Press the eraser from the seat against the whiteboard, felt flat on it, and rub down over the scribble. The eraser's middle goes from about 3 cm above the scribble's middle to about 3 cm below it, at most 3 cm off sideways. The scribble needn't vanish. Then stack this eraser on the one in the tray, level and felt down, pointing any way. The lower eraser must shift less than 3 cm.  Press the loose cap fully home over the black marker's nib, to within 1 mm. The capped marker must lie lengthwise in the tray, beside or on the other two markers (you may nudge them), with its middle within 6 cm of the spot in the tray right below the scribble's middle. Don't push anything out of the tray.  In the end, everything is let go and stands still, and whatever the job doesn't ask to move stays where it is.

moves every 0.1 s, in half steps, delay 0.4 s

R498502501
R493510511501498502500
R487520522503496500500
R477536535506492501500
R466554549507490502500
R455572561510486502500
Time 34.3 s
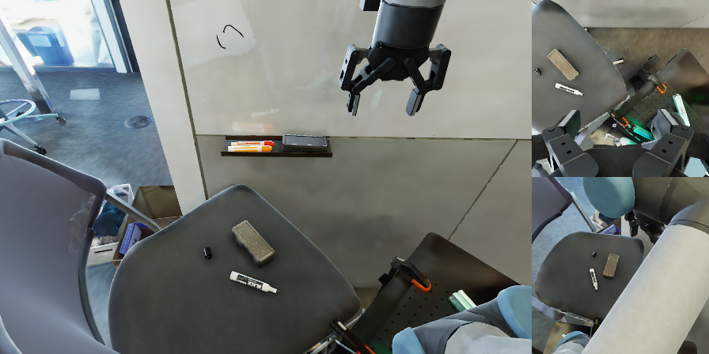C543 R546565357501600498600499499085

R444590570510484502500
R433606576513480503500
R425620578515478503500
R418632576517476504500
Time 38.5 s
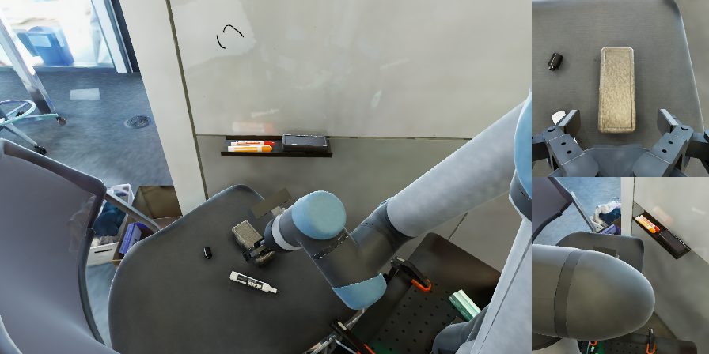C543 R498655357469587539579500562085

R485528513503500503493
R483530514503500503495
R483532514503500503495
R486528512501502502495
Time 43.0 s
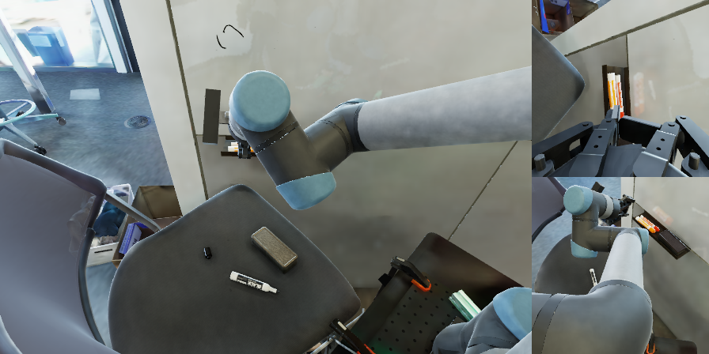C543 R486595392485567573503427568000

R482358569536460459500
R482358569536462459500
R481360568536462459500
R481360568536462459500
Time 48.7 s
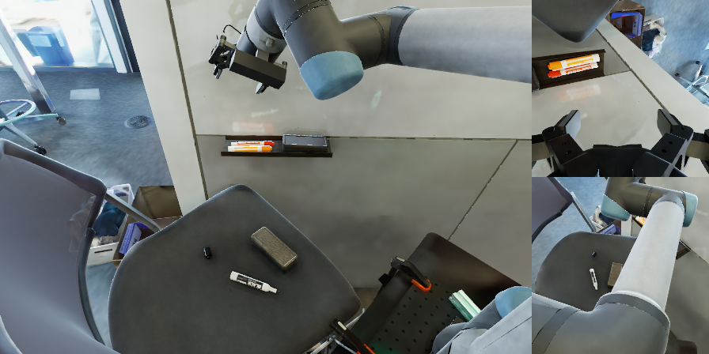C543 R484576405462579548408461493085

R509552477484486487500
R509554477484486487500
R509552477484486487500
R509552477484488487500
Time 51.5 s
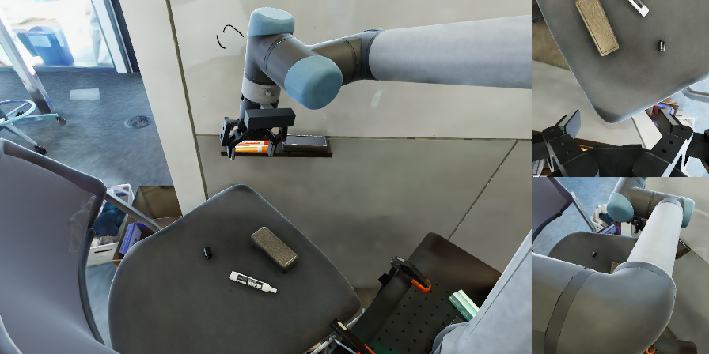C543 R491613387486599500406487469085

R508546478484486487500
R508546478484486487500
R509546477487488487500
R508546475487488487500
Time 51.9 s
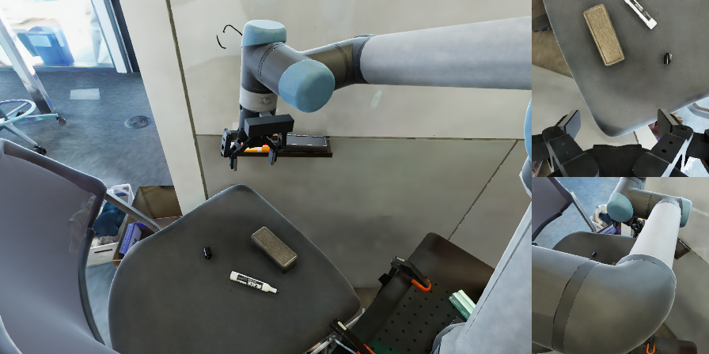C543 R492619385492599494407490464085

R508544478487488487500
R508546478487488487500
R508546478484486487500
R508546478484486487500
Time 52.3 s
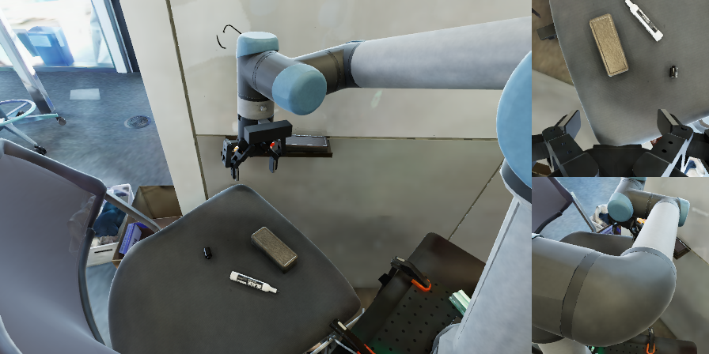C543 R493623383497599488408492460085

R509546477484486487500
R508546475486486486500
R508544478487486487500
R508544478487486487500
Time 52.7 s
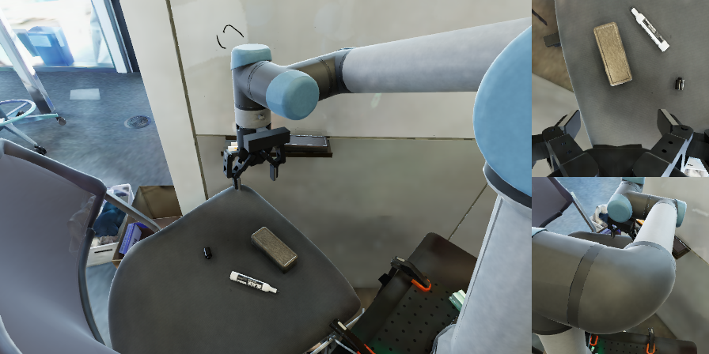C543 R494629380502599483410495456085

R508544478487486487500
R508546478486486486500
R509546477484486487500
R509546477484486487500
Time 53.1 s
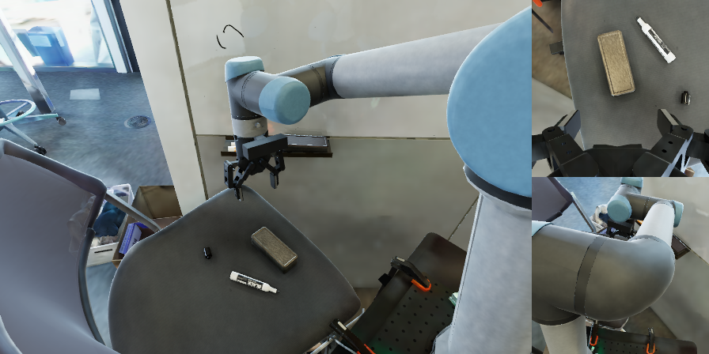C543 R495634378508597478413496452085

R508544478484488487500
R508544478487488487500
R506542479487488487500
R507540481488490489500
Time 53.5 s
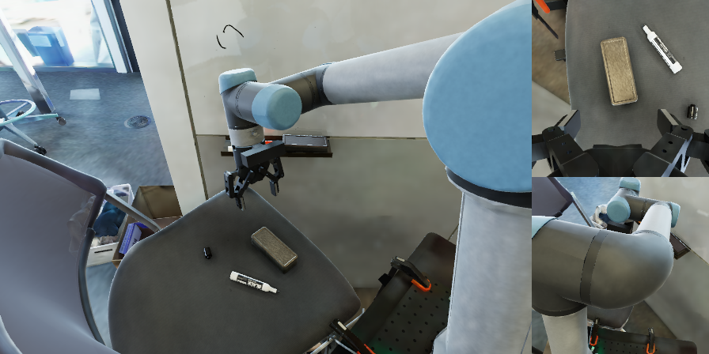C543 R496640375516595472416498446085

R506536482490490491500
R507534484490490491500
R506530485491492492500
R504528486492492494500
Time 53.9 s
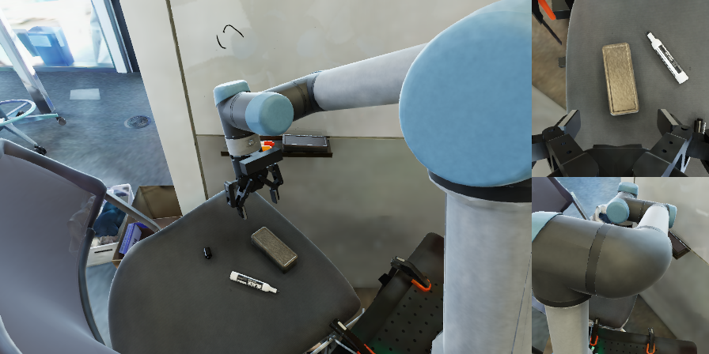C543 R497644373521593468418499443085

R504526486492492494500
R504524489492494494500
R504522489495494494500
R504520492495496494500
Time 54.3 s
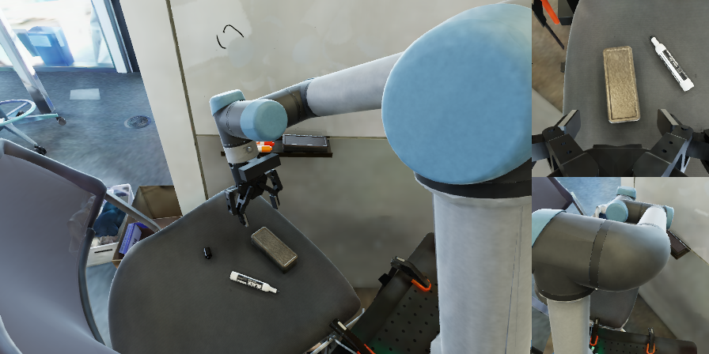C543 R497648371525590465420500440085

R502518493496496495500
R502516493
R501514494
R501514494
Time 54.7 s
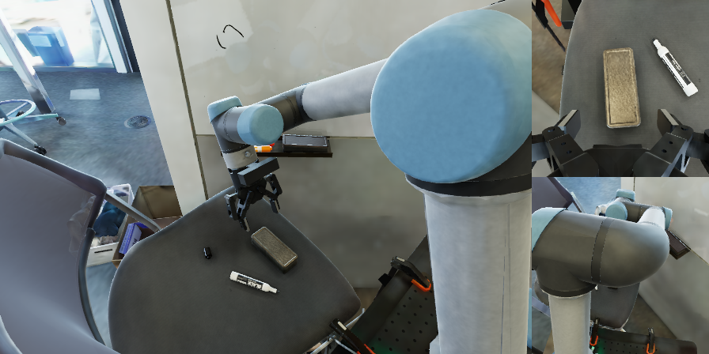C543 R498651370528589464421500438085

R501512494
R502512496499498498500
R503512495
R503512495497498497500
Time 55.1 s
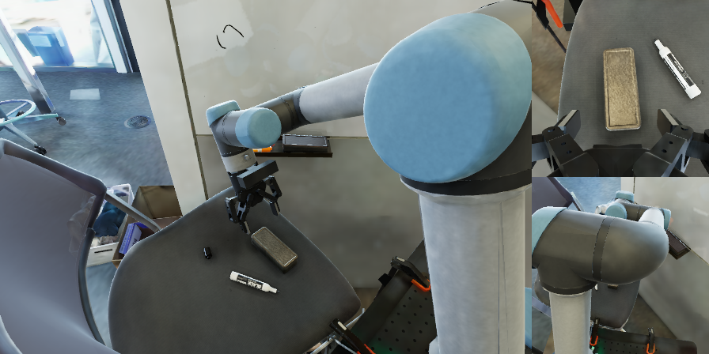C543 R498653370530588463422500437085

R502512493
R502512493
R502512493
R502512493496498498500
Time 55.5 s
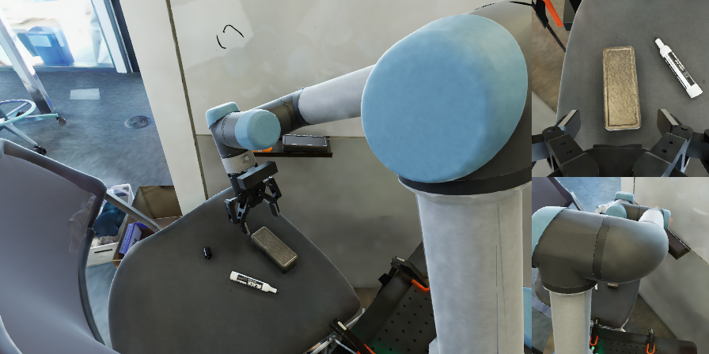C543 R498654370530588463422500437085

R503512495
R503512495
R502510496
R502508496
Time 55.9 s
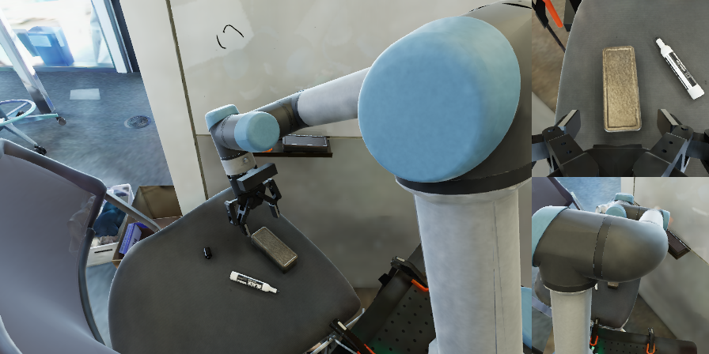C543 R498655369531587463422500437085

R502506496
R500506497
R500504497
R500504497
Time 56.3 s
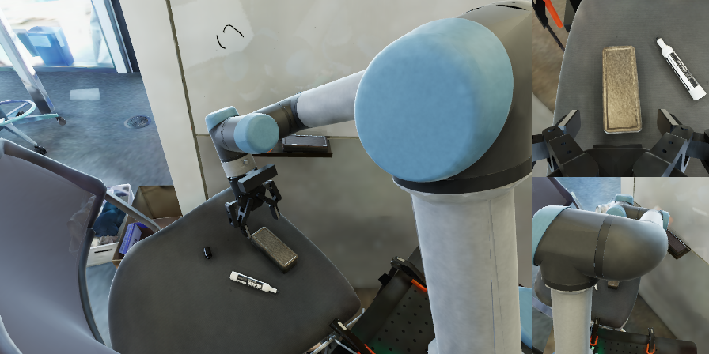C543 R498656369531587462423500436085

R500502497
hold
hold
hold
R503508495500498500495
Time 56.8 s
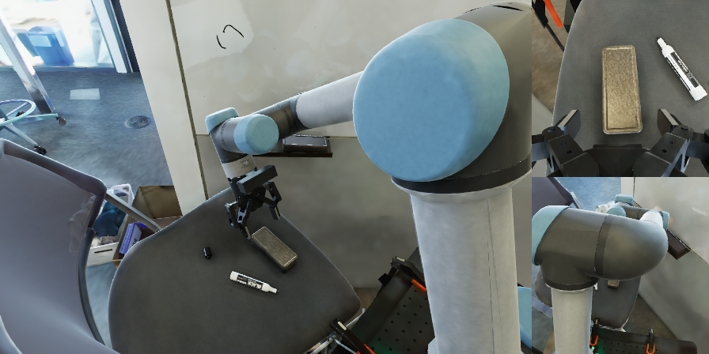C543 R498656369532587462423500436085

R505516491500496500495
R508526485501496502488
R512534483501494502488
R510532484501496502493
R511532485501496502489
R511532485501496502495
R509524490501496502460
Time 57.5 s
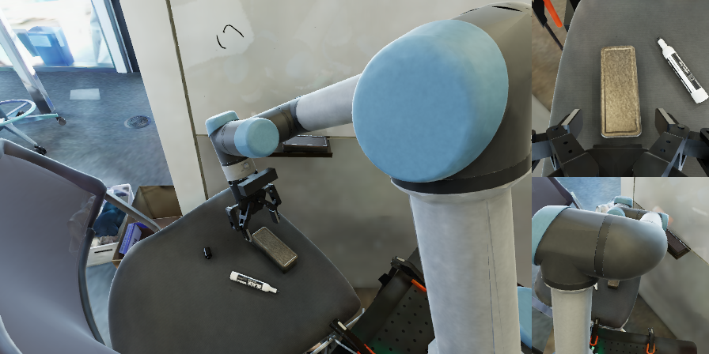C543 R499658368532587462424500435080

R506516492501498502460
R503510497501498502460
R502504499500498500460
R500502500500500500460
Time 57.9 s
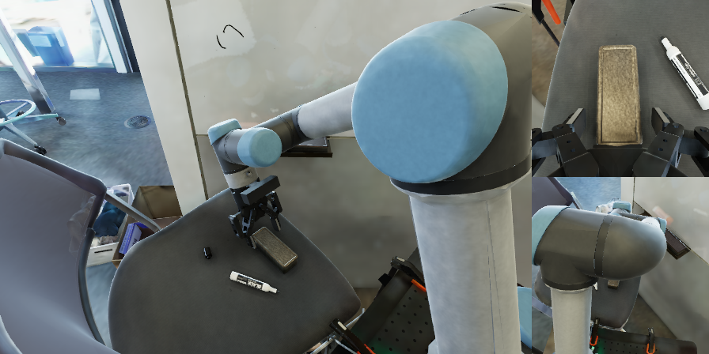C543 R500662365532587463425499434068

R501500502500500500460
R501500502500500500460
R501500502500500500460
hold
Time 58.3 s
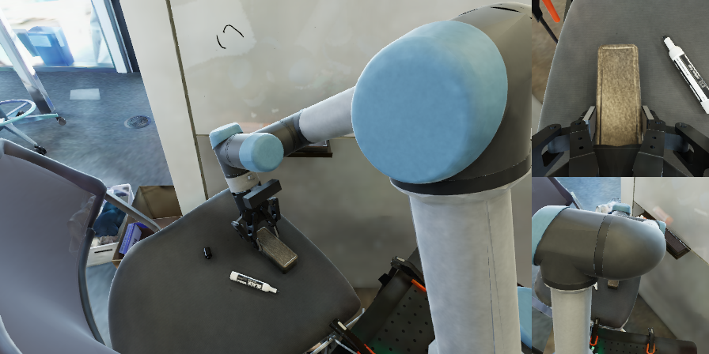C543 R500664365532587463425499433048

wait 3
R500478500
R499456498501502502490
R494422508509510508490
R487390522518516516490
R480372538528526524490
R476360549534532531490
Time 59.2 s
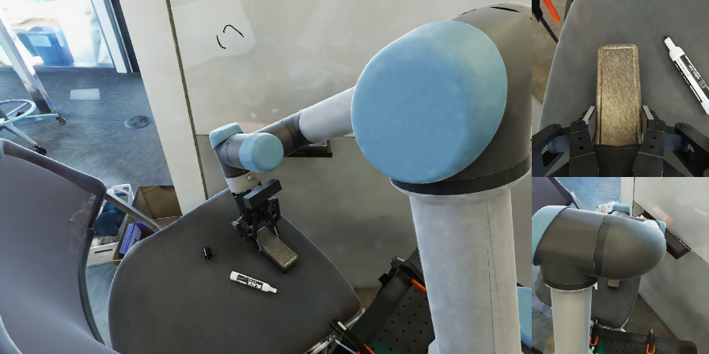C543 R501663365532587463426499433048

R474356556538536536490
R473356561539538538490
R473354564540538539490
R471354566542540538490
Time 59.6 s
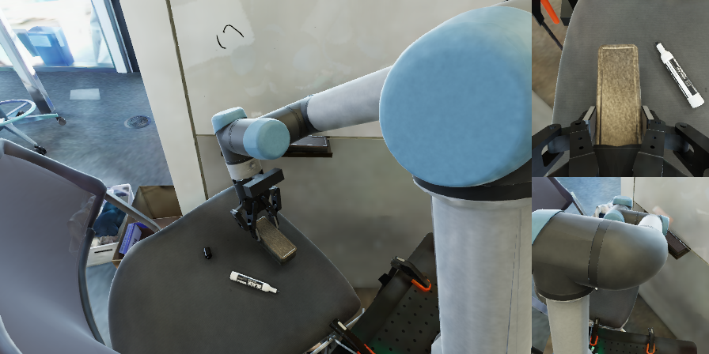C543 R500653367526591466422499437048

R471354566542540538490
R471354566543540539490
R471354566542540541490
R473352567542540541490
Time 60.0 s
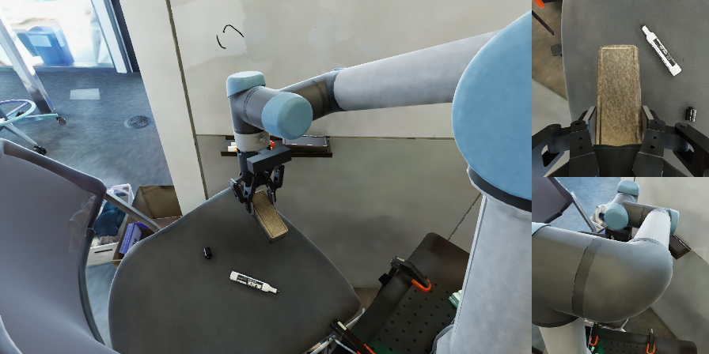C543 R496637374507597479414496450048

R473352567542540541490
R473352567542540541490
R474350566542540541490
R474350566542540541490
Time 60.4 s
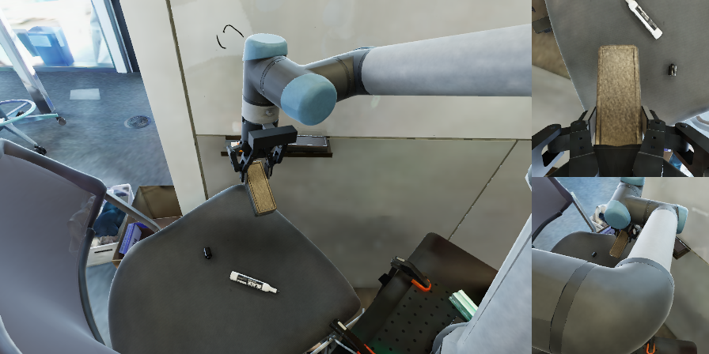C543 R493618383488599499407488465048

R474350566542540538490
R474350566542540538490
R476350565542540538490
R476348565543540539490
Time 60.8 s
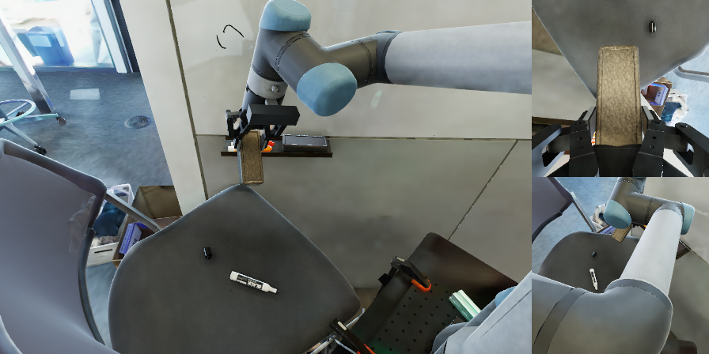C543 R490603391475595517405479476048

R474346563542540541490
R474344563542540541490
R474344563542538541490
R474342563543538539490
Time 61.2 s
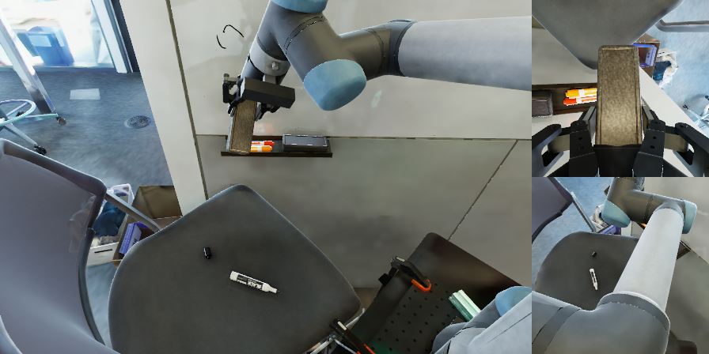C543 R487585400465585540406467489047

R473344564543538539490
R473346564543540539490
R474346563542540541490
R474348563542540541490
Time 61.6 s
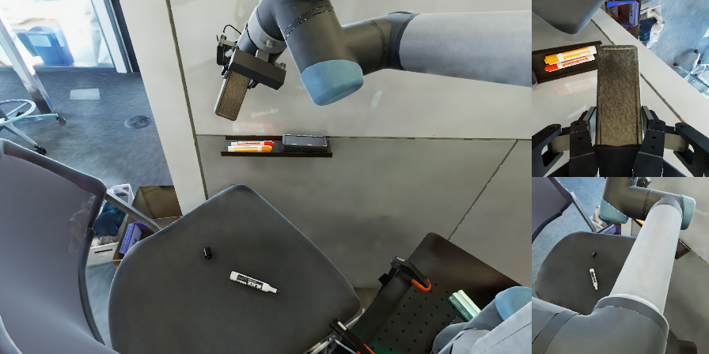C543 R484570407461572557411455496047

R478366555538534536490
R482384547534528531490
R486418530524520522490
R491446518514512514490
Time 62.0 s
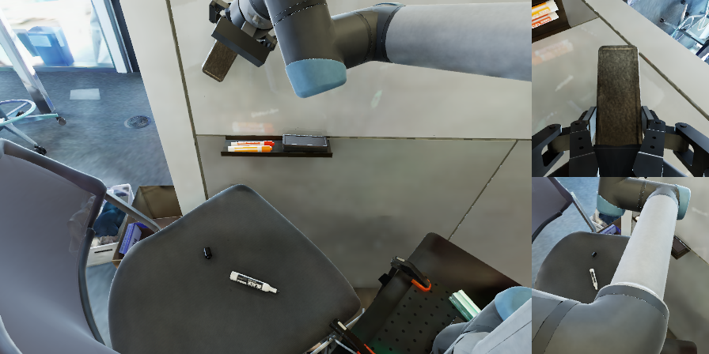C543 R481552415462554575419442501047

R494466508508506509490
R494480502504502505490
R494486499
R496490498
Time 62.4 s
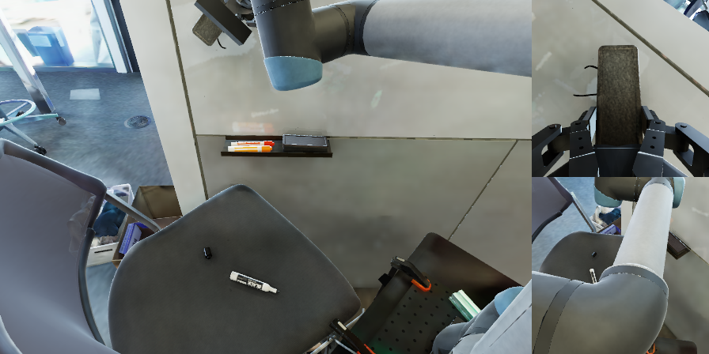C543 R479538422467538587428431502047

R496492498
R497494497
hold
hold
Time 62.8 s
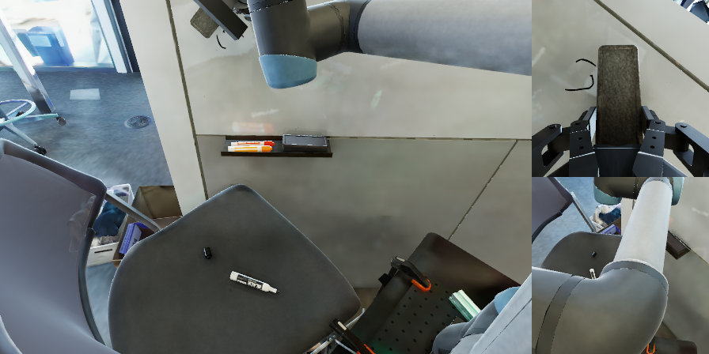C543 R479536423467536588429430502047

hold
hold
hold
R504506502
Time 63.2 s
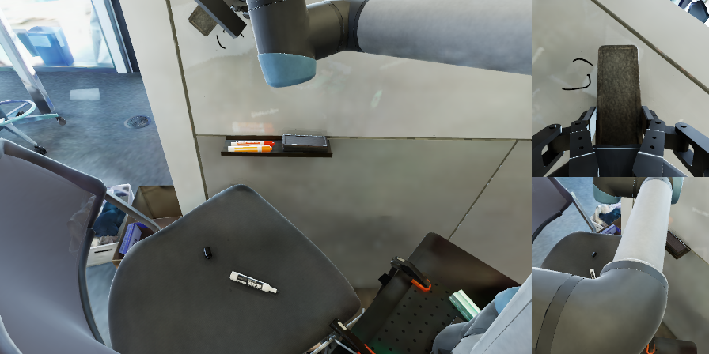C543 R478535422467535588429429502047

R505510503
R509516505
R514522507
R514518507
R515522508
R515522508
R514518507
R514520507
R515522508501502502490
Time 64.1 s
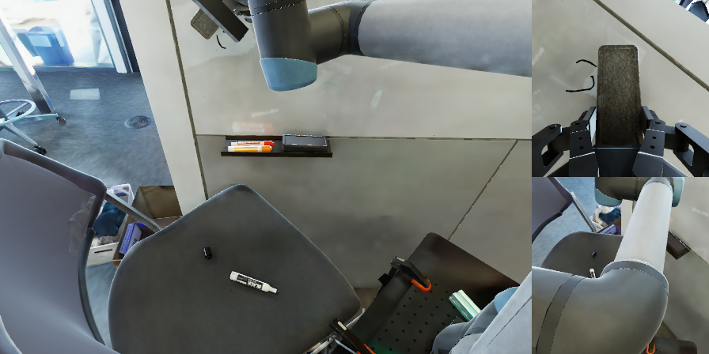C543 R479537423467535587429429502047

R514518507
R514520507
R515522508
R513522510
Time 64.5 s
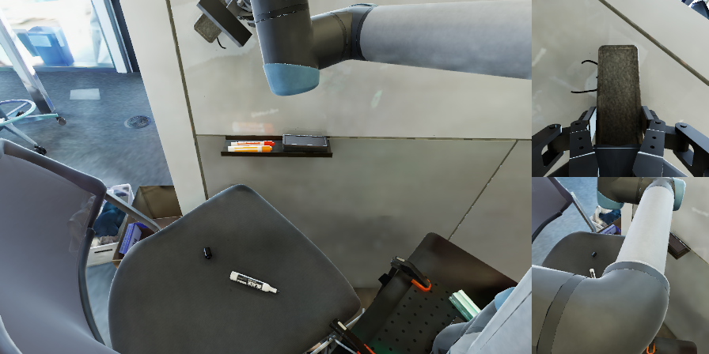C543 R481540424467535587429429502047

R512520511
R507516512
R505514512
R503512513
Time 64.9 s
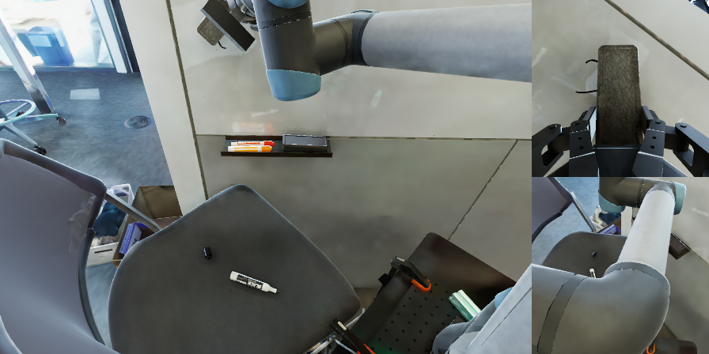C543 R482541424467534588430429502047

R503512513
R503510513
R503510513
R503508513
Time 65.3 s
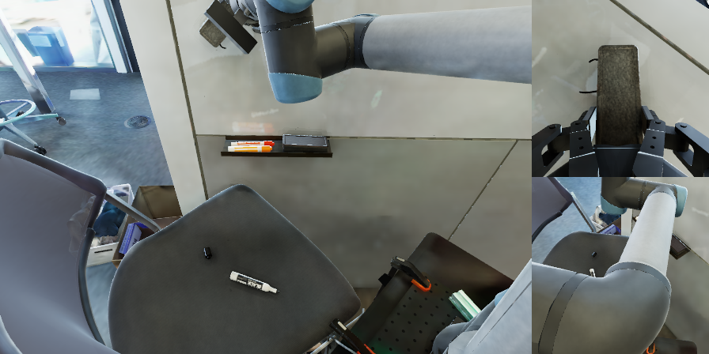C543 R483543425467534588430429502047

R500506513
R500506513
R500504513
R502504514
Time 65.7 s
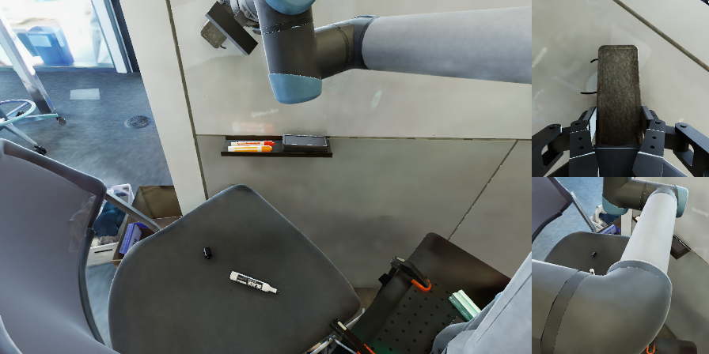C543 R483544427467535588430429502047

R502504514
R502504514
R502504514
R502504514
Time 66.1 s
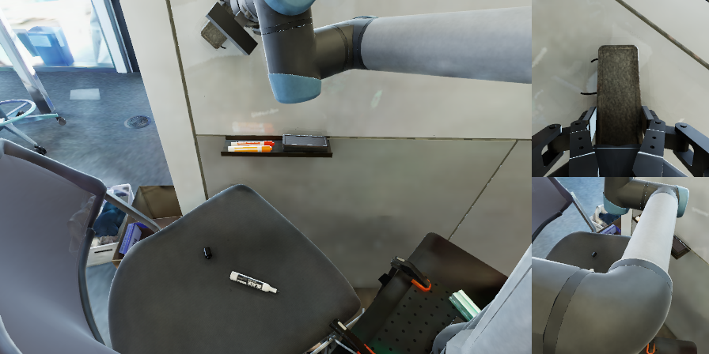C543 R483544428467535588430429502047

R502504514
R500500500
hold
R502500499
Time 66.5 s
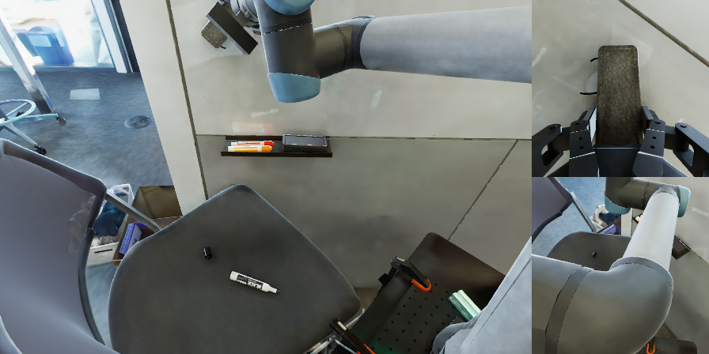C543 R483544429467535588430429502048

hold
R501502502
R501504504
R501516504
R501528504
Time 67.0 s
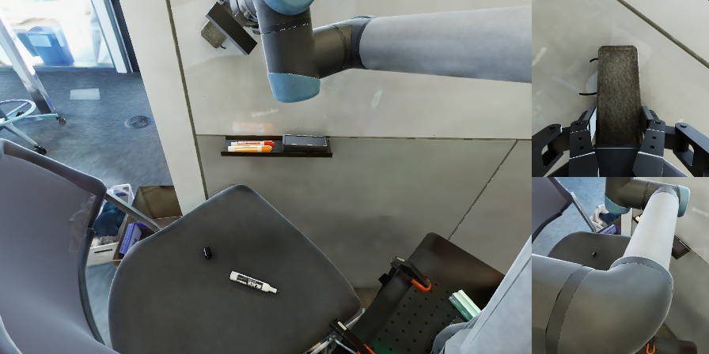C543 R483544428467535588430429502047

R500538503
R500546503
R501552502
R501556502
R501558502
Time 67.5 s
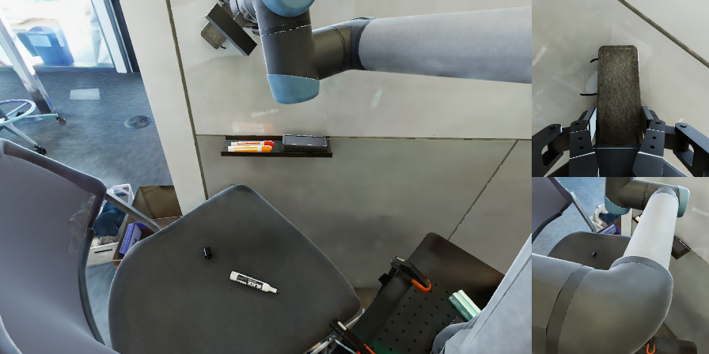C543 R483545429467534588430429502047

R501552502
R501552502
R500552503
R500554503
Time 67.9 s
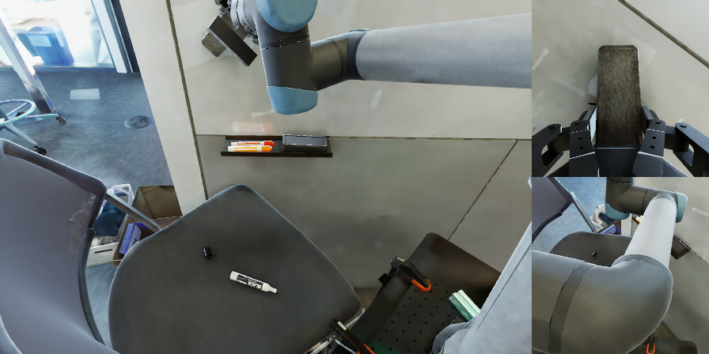C543 R483550429467534588430429502047

R500556503
R501550502
R503552503
R503552503
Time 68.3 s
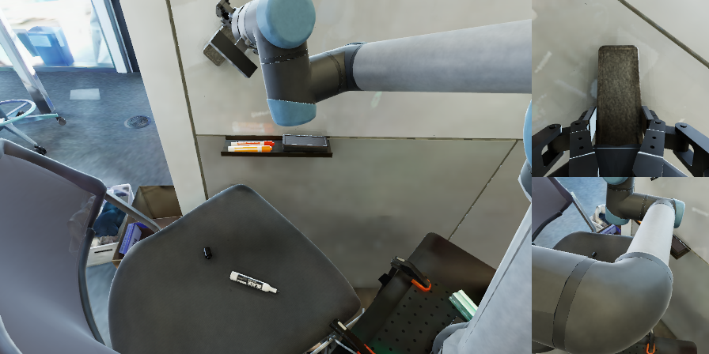C543 R483555429467534588430429502047

R503544503
R501534502
R501524502
R508492462
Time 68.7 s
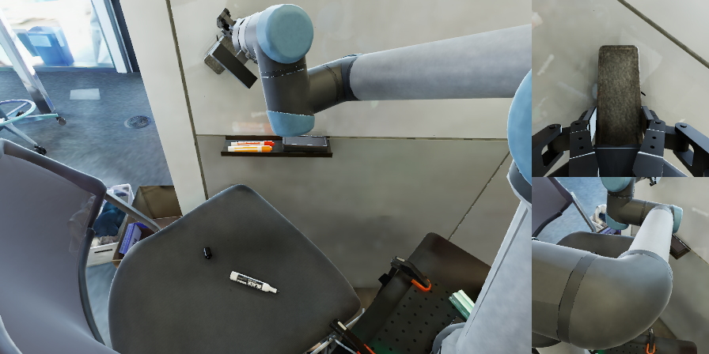C543 R482561429467534588430429502047

R514464423
R520436387
R523418361
R519432385
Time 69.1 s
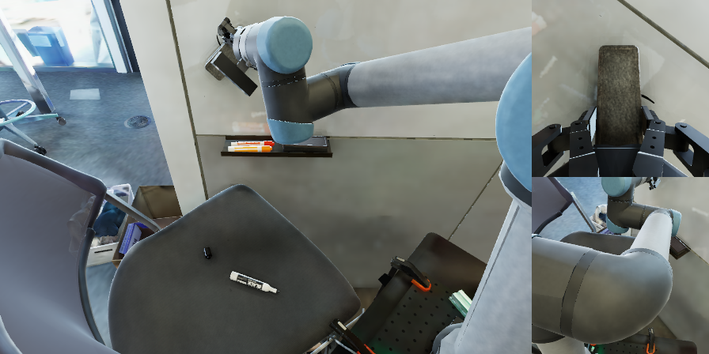C543 R483564428467534588430429502047

R513452419
R509474451
R505488475
R503494487
